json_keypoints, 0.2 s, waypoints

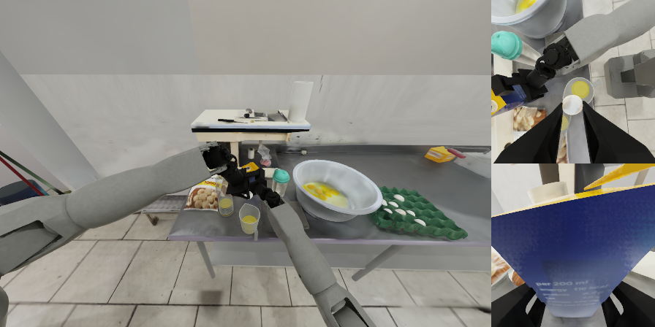R 752 29 99, 87 45 -20, 46 -89 0, 66. L 528 52 236, 10 -44 -89, -98 11 -16, 31. Base. Camera 154 60 644, 82 0 -57, 0 -100 0
{"right": {"points": [647.3, -24.5, 122.9, 732.5, 67.3, 99.6, 771.5, -8.8, 99.3]}, "left": {"points": [515.7, 105.6, 343.0, 502.5, 55.2, 232.0, 552.6, 49.6, 240.3]}, "base": [0.0, 0.0, 0.000]}

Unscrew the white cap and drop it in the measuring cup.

{"right": {"points": [647.2, -24.4, 122.9, 741.7, 49.3, 99.5, 762.2, 9.2, 99.4]}, "left": {"points": [511.5, 103.1, 314.8, 503.4, 51.4, 205.0, 542.5, 46.4, 211.7]}, "base": [-0.3, -0.1, 0.000]}
